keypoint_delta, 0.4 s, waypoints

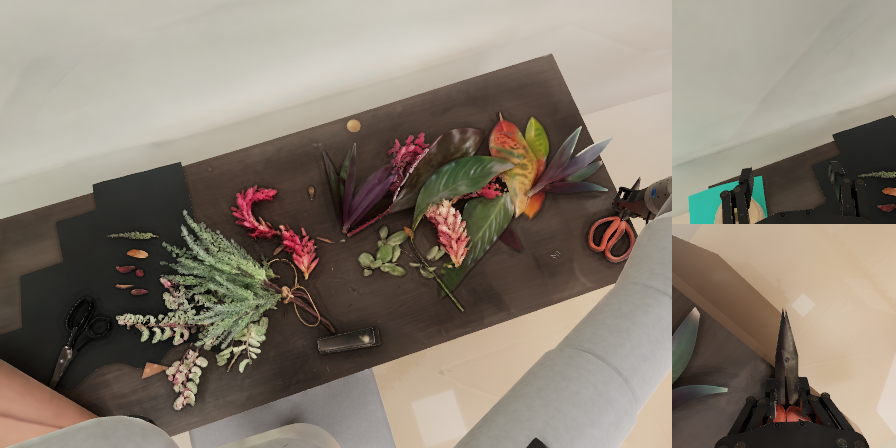R 537 1005 308, 8 99 15, 89 -1 -46, 21. L -560 768 210, -5 56 83, 100 3 4, 72. Camera 1018, 0 96 27, 100 0 0

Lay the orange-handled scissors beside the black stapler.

R502464501508500496487500508
